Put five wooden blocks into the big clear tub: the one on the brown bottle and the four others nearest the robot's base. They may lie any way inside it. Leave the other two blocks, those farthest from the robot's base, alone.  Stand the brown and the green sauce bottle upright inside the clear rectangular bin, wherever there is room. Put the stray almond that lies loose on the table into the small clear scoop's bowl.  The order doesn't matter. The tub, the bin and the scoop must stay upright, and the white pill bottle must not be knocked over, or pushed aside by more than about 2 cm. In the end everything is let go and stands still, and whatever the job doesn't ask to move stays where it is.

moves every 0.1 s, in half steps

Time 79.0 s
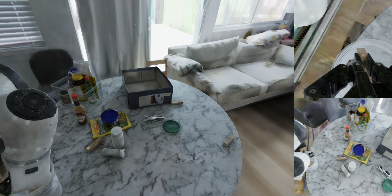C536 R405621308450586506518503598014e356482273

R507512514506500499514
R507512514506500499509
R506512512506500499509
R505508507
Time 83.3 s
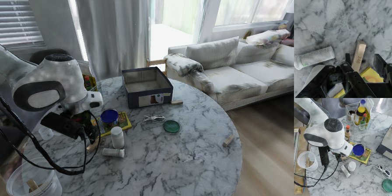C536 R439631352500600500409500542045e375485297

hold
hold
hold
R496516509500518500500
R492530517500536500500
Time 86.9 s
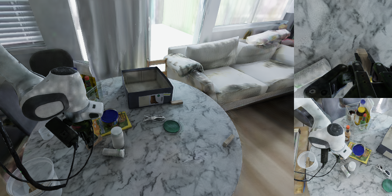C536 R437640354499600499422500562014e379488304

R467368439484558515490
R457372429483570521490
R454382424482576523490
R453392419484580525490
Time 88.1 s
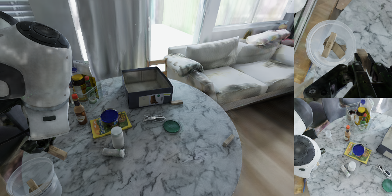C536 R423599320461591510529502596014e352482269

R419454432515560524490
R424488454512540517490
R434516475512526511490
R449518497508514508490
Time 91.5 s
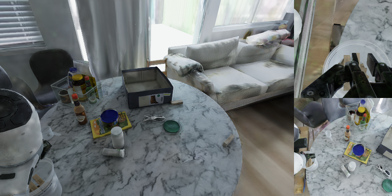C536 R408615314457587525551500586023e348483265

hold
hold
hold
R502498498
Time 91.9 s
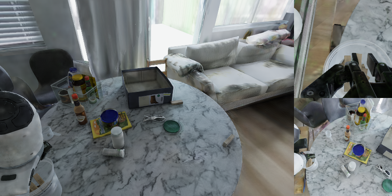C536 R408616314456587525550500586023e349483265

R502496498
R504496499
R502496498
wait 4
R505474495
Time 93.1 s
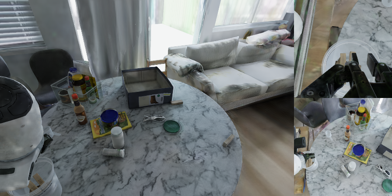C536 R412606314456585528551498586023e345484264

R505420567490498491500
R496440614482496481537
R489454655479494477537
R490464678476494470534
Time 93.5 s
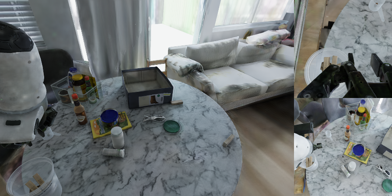C536 R413596330464591521548499588039e342485263

R494472687477494466525
R498480688479496466516
R502486689479496466507
R505492692479496466500
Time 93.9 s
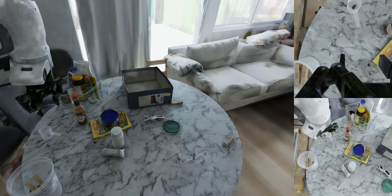C536 R412591358481597512545498589060e346483270

R511496693477494466500
R512500689479496468500
R512504688482496473500
R513512659488498481500
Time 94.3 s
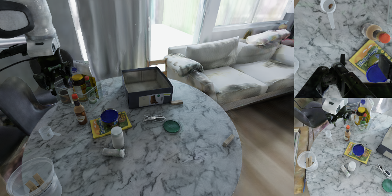C536 R412589383496600503542499591060e355482285

R513518632492500488500
R513518587495500493500
R511512552495500495500
R506504528497500495500
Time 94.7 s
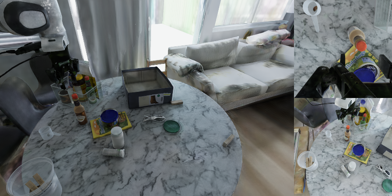C536 R414592396497600501542500591060e363483295

R500498516497500493500
R496496509497500493500
R494496507497500493500
R493498505
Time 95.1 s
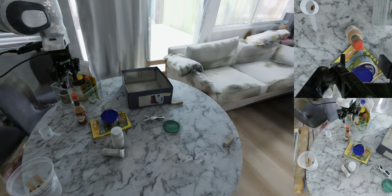C536 R414591397499600500542500591060e364483296

R493500503
hold
hold
hold
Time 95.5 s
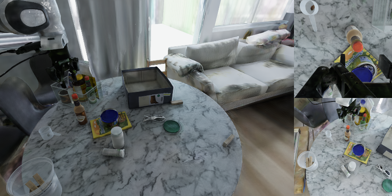C536 R413591397500600500542500591060e364483297

hold
R503520505
R506540512
R505572513
R503594513
R500598510
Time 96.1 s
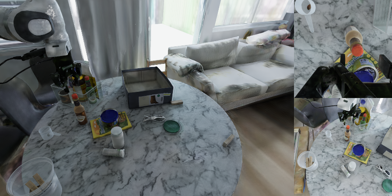C536 R414600398500600499542501591060e367484300

R497590505
R496568501
R496548499
R497532495
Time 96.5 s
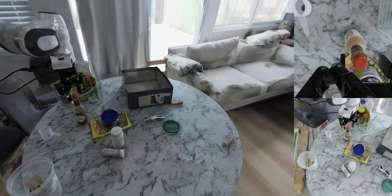C536 R414610399499600498542502591060e371486305

R495522493
R497514493
R497510493
R499506496
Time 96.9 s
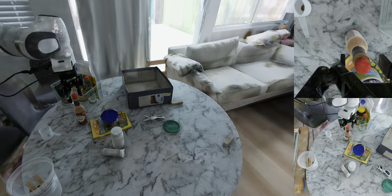C536 R414612398499600499542502591060e371486305

R499506496
R499504496502500498460
R499504496502500498460
R499504496502500498460
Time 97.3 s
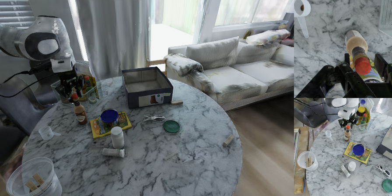C536 R413613398499600499542501591042e371486305

R499502496502500498460
R499498496500500500462
R499496496500500500471
R499496496500500500472
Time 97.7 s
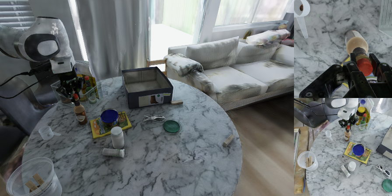C536 R413613398500600500541500591028e371486305

R499496496500500500472
R498496498
R500496498
hold
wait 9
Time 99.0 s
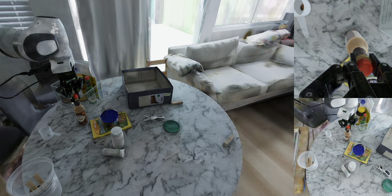C536 R413613398500600500542500591028e370486304

hold
R500484500
R500466500
R488432499
R478402499
R458368511500502502490
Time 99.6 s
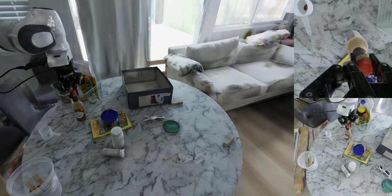C536 R413604398501600500542500591028e367485301

R446346520
R437340541500504502490
R433344559499506504490
R435364588499506504490
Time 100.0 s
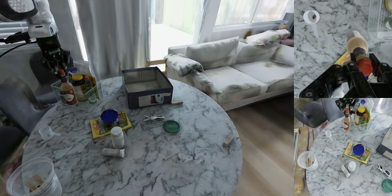C536 R404580403502600500542499591028e361483295

R440382611499506506490
R458422628499506506490
R478456641497506505490
R510508636495506505490
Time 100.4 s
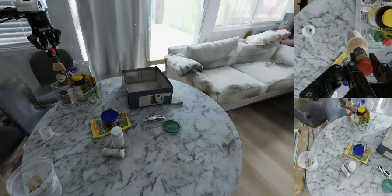C536 R395564417502600502544497590028e363484300

R536546627493506505490
R550570602493504505490
R556576577495504505490
R541556553
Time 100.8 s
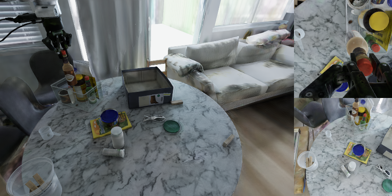C536 R400572429499600500545500589028e371489313

R529530535
R520510529
R515502522
R514502520
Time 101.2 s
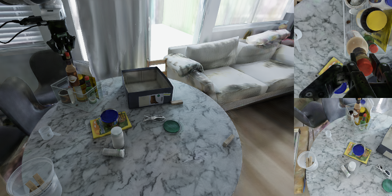C536 R402574431499600500545501589028e373491316

R512506517
R511510515
R508510512
R502508509
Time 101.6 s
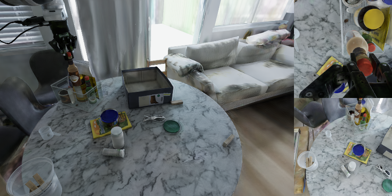C536 R403575432499600500546501589028e374492317

R499502504
R498498502
R498496498
R499496496
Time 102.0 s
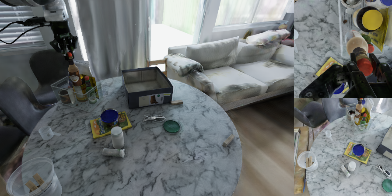C536 R403575433499600500546500589028e374492318

R499498496
R499500496
R499500496
R499500496
R499500496
R499500496
R500524500
R502548502
R501584504
R500614508
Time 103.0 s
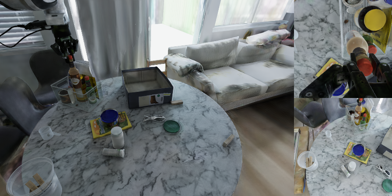C536 R403581433499600499546501589028e375493319

R502634509
R503640507
R503628505
R503612503
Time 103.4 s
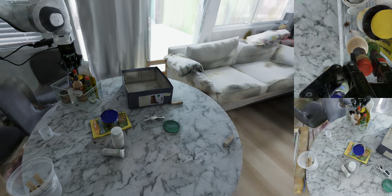C536 R403600433498600499545502589028e378496323

R503584503
R502562500
R500542500
R500530498
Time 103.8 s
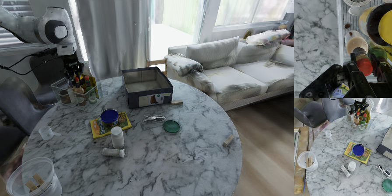C536 R403609433498600499545502589028e379498325

R500520498
R502514500
R504510501
R504510501
R504510501
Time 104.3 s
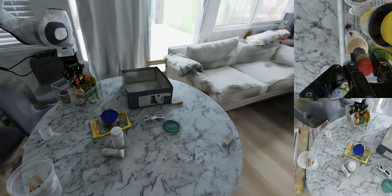C536 R403610433498600499546502589028e379498325

R504510501
R502508500501500496522
R500504500501500496522
R500500500500500498522
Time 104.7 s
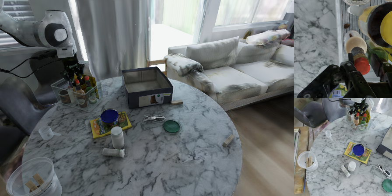C536 R403611433500600500546500589040e379499326

R500500498500500500514
R501500494498500500505
R501500494
R499500496
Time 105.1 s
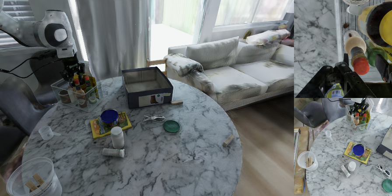C536 R403612433500600500546500589050e379499326

R497500495
R497500495
R499500496
R499500496
R499500496
R499498496
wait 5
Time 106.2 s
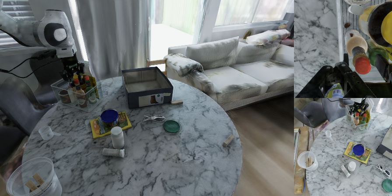C536 R403611433500600499546501589050e378498326

hold
R500480500
R500460502
R500420502
R499388504
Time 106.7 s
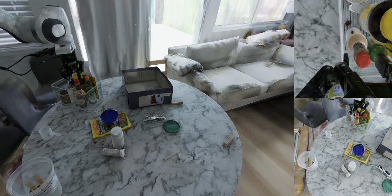C536 R403608432501600498546501589050e378497324

R498366508
R494358509
R489380512503500507538
R489406514504498509538
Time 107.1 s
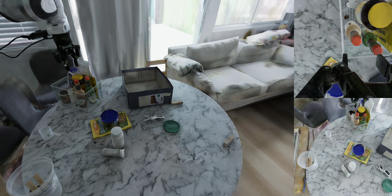C536 R404585431504600498547499588057e374492318

R489448514502496509535
R491480514502496511526
R491500514502496511517
R490506516502496511509
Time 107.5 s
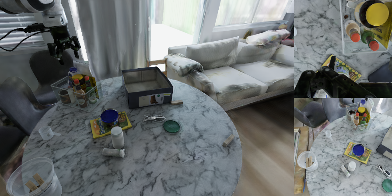C536 R404580431504600499547499588088e373492317

R492506517502496511500
R492506517502496511500
R494504515502496509500
R499504514501496504500
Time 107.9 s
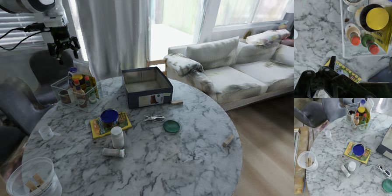C536 R403580432501600499546500589088e373492318

R502502511
R503500507
hold
hold
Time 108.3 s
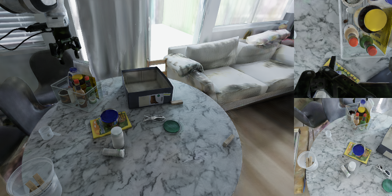C536 R403581433500600499545501589088e374493319

hold
hold
hold
hold
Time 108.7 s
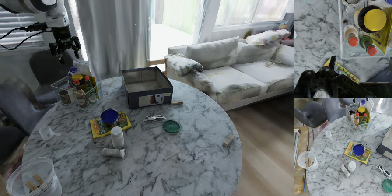C536 R403581433500600499545501589088e374493319

hold
hold
hold
hold
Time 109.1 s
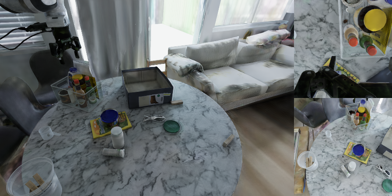C536 R403581433500600499545501589088e374493319

hold
hold
hold
hold
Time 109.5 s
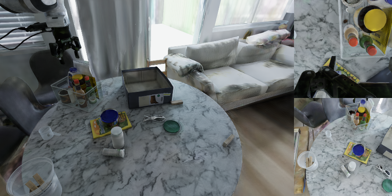C536 R403581433500600499545501589088e374493319

done
